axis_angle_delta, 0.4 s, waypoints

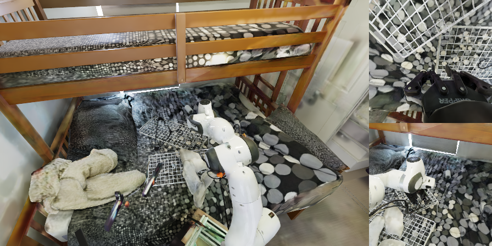R 512 -490 240, 2 -14 -99, 98 18 -1, 41. Camera 73 351 1192, 45 -60 -66, -81 -59 -2

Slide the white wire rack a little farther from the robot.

position: 0.2 -0.1 -2.8; rotation: 0.98 0.13 -0.15 3.7; gripper: 4.1
